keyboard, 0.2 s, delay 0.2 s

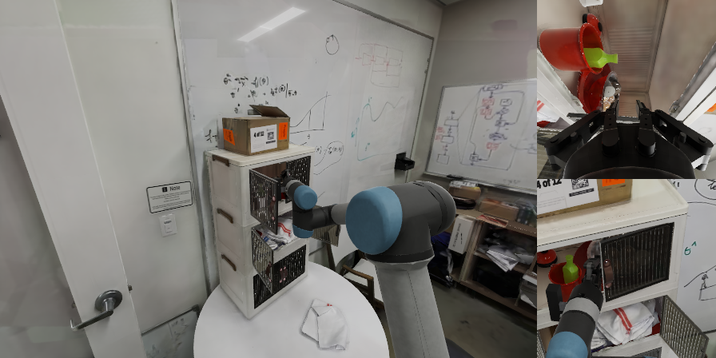R 63 316 952, -22 10 97, -3 -100 9, 34. Camera 1009, 0 31 95, 100 1 0

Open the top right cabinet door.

> d10 s7 x1
